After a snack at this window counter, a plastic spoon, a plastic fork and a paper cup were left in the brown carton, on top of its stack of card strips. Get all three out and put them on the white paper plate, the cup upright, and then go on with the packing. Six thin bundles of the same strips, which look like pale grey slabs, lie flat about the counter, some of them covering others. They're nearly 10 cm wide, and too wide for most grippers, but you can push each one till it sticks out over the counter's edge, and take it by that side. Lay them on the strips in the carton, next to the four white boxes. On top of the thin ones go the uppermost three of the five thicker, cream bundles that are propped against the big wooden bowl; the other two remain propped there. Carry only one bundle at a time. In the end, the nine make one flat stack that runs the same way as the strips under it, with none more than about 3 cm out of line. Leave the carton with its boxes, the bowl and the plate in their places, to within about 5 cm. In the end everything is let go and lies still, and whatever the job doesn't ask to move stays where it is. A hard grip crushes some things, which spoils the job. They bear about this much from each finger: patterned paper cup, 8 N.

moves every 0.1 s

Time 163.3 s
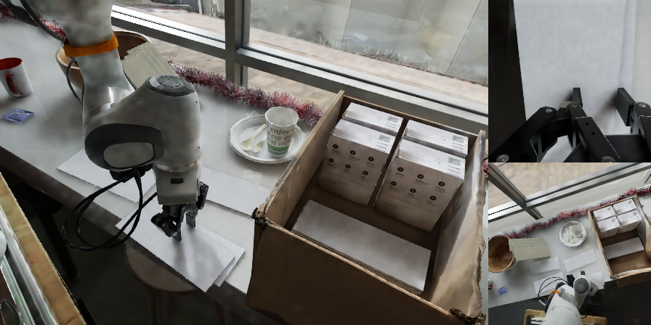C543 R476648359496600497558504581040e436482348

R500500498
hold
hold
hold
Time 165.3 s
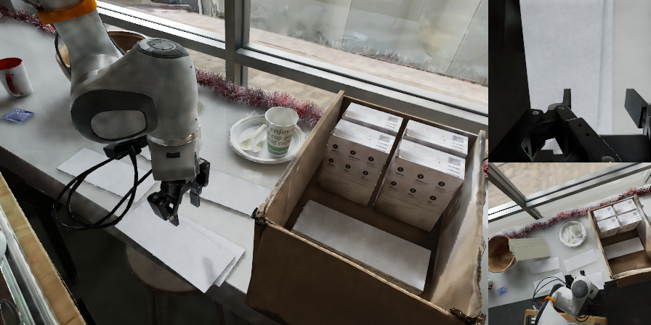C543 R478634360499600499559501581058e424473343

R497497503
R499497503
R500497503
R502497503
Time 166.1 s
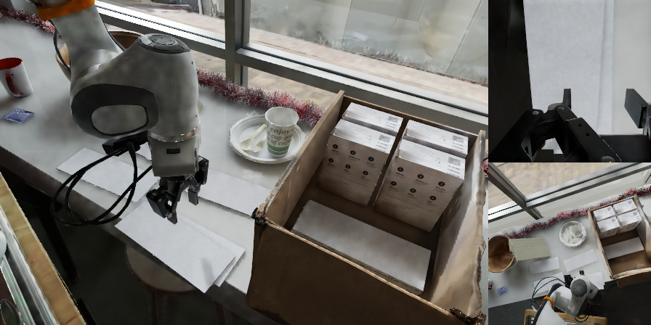C543 R477633361498600498558503581058e422472344

hold
hold
hold
hold
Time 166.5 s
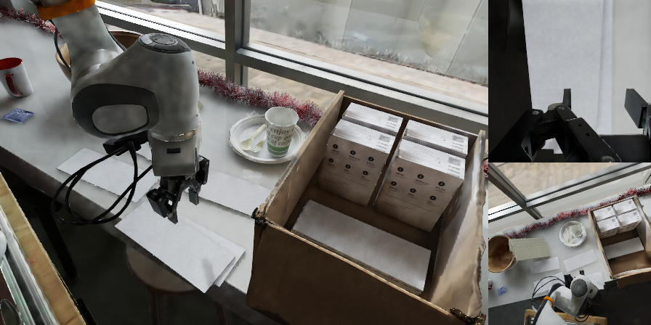C543 R477633361498600498559503581058e422472344

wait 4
R499502499e502501500
R498503497e503501500
R497504493500499502500e504502499
R495506487500499504500e505502499
R493508482501499505500e506503497
R492509476501498506500e508503496
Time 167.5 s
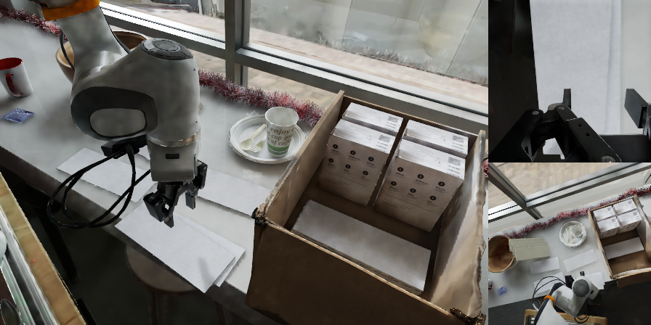C543 R475635358494600498559505580058e423473344

R490510472502497508500e509504495
R487511470503497509500e510504494
R485511470504496509500e511505493
R484512471506496509500e512505492
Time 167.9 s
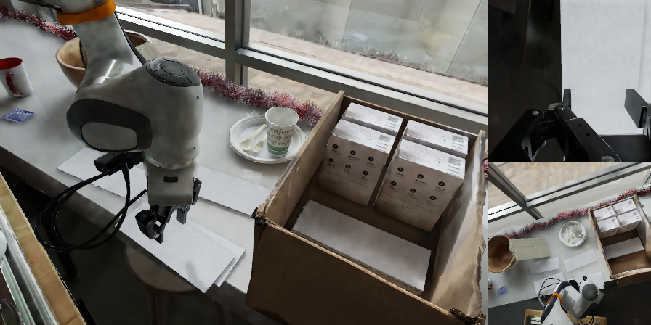C543 R471638351485599501558508581058e425474342

R482512472508496510500e513506491
R480512474510497510500e514506491
R479512477512497509500e515507490
R479511481514497508500e515507489
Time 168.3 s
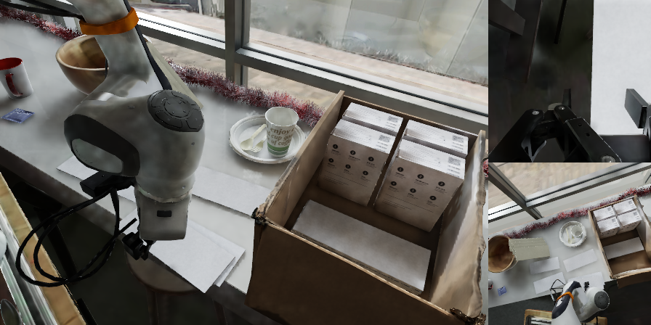C543 R463641345474596511556506583058e429475340

R480511484515497506500e515508488
R482510487517498504500e515508487
R484509491518498502500e515508486
R486508494519499500500e515508485
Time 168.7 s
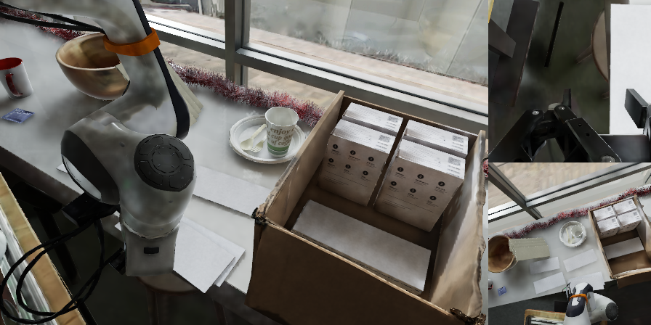C543 R457643343469591527556494583058e432477337

R490507496520500497500e514508484
R494506498520500494500e514508484
R498505499519501491500e513508483
R502505499518502489500e513509483
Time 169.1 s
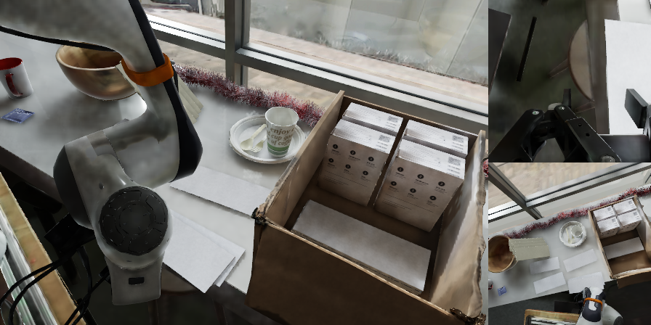C543 R455644345474585546556474579058e435479333

R505504499517502487500e512509483
R509504498515503486500e512509483
R512504496513503484500e511509483
R514504494511504484500e511509483
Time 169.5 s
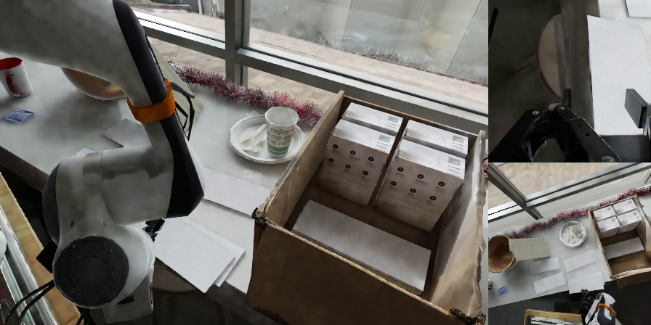C543 R458644347488578561554454570058e438480329

R515504492509504483500e510508483
R515504490508504484500e509508484
R514504489506504484500e508508485
R513504488504504486500e507507486
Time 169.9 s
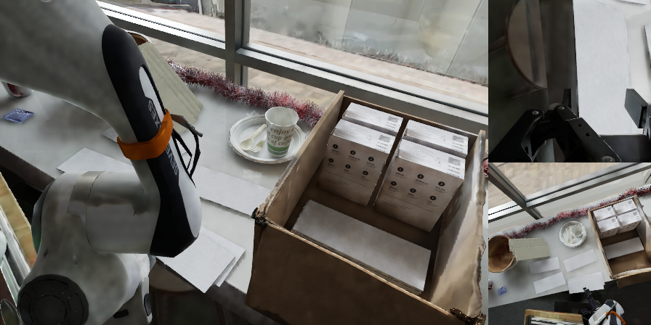C543 R464643348504572569548438562058e440482326

R510505488502503487500e506506488
R508505488500503490500e505505489
R504505488499502492500e504504491
R501505489499501495500e503504492
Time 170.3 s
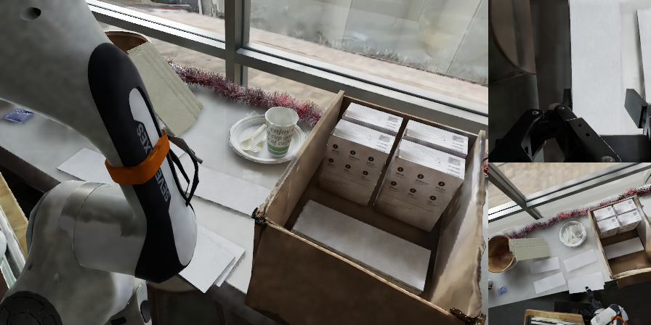C543 R468643347513569571543432559058e441483324

R497505490499501497500e503503494
R495506491
R494506491
R493506491
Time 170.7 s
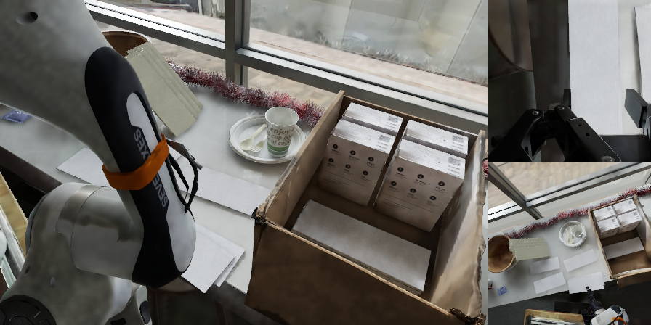C543 R469643347515569571542431558058e441483323

R493506490
R494505491
R495504493
R496502496
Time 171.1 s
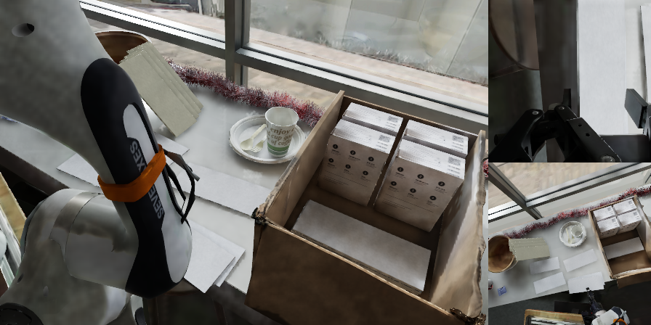C543 R468644344516569571542431558058e442484322

R498501499
hold
hold
R501505504
R503511508
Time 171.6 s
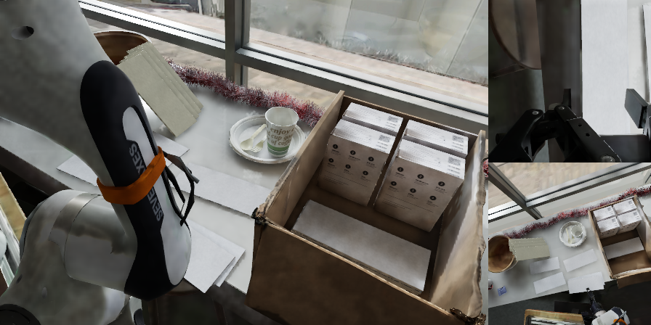C543 R468644344516569570542431559058e442484322

R505515511
R506519513
R507519512
R508518510
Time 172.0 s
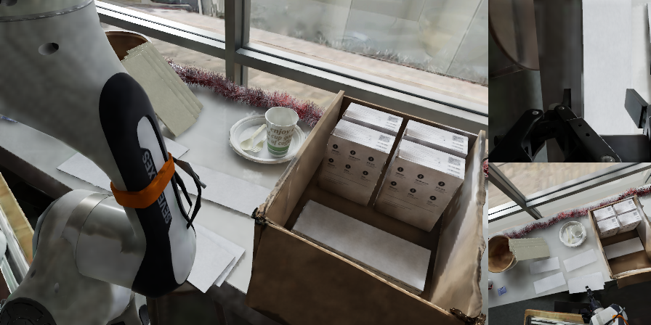C543 R469648347516569570543431558058e445487323

R507513507
R506509504
R506504504
R506500505
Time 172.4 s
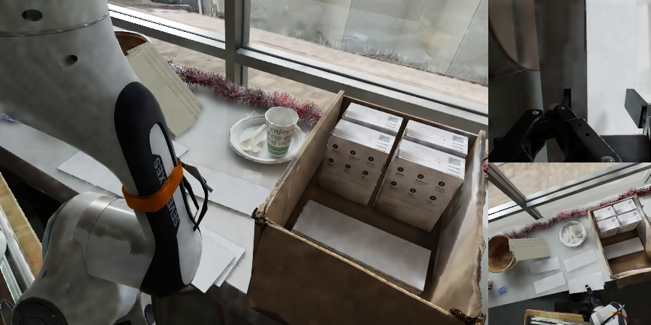C543 R469650348516569570543431559058e447489324

R507497507
R507495508
R507491508
R507486507
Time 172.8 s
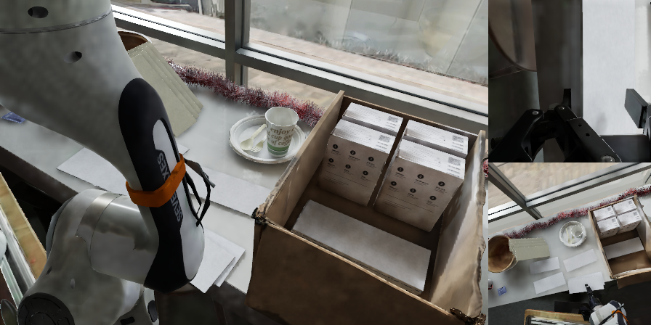C543 R470649350515569570542431559058e446488324

R507480506
R506476505
R504471507
R503467509
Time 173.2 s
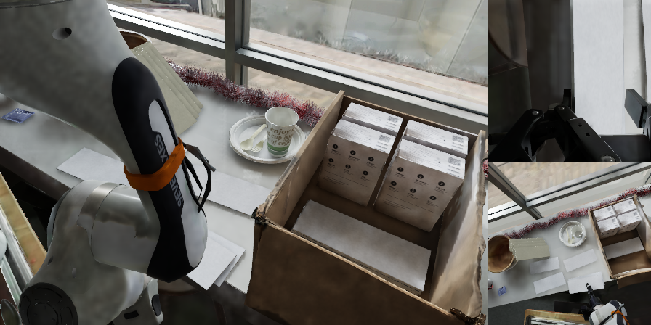C543 R473646350517570570542431559058e443485325

R503465511
R503464513
R504465515
R504466516
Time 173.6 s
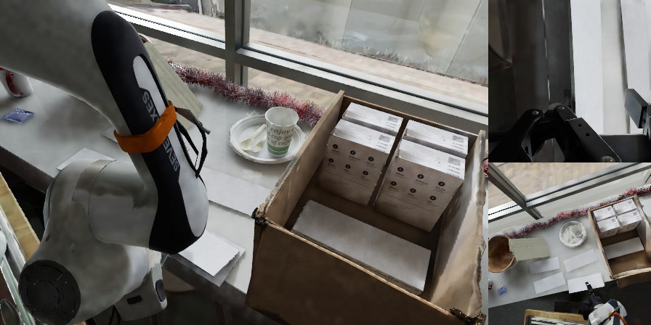C543 R475638353517570570542431559058e437480327

R502473513
R499480509
R496487506
R495491504
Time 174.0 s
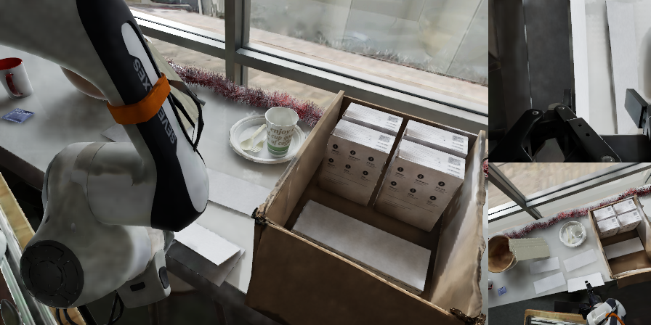C543 R476634354517570570541431559058e433477328

R495493504
R496493504
R498493504
R499494503
